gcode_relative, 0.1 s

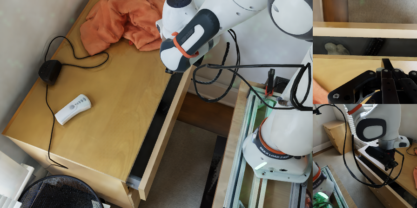R 373 -181 67, -2 0 -100, 1 100 0, 0. Camera 226 430 1001, 15 -44 -89, -94 -33 0

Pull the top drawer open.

G91 G1 X-0.1 Y0.2 Z-3.3 A0.0 B0.0 C0.0 S0.2
